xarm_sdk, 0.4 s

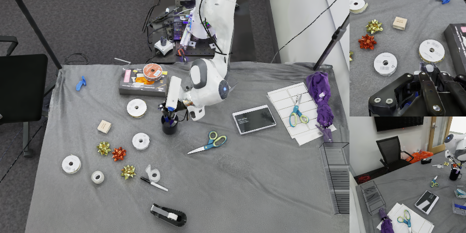R 578 -225 206, -16 -69 -70, -98 18 4, 14. Camera 1208 -183 1381, -45 1 -90, 0 100 1
arm.set_servo_cartesian([578.5, -224.9, 206.0, 176.7, -45.2, -98.2])
arm.set_gripper_position(131)

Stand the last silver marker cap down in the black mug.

arm.set_servo_cartesian([591.7, -228.8, 174.2, 177.0, -45.1, -98.6])
arm.set_gripper_position(0)
